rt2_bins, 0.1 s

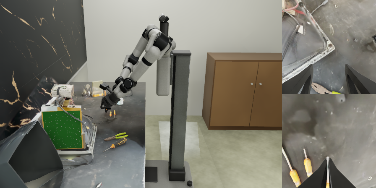R 435 106 53, 29 -4 -95, 95 11 29, 2. L 392 362 203, 64 -32 -70, -45 -89 0, 49. Base. Camera 90 1887 842, 5 -94 -34, -100 -5 0

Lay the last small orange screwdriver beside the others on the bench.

0 127 127 123 125 130 129 255 128 128 128 128 128 128 114 128 128 128
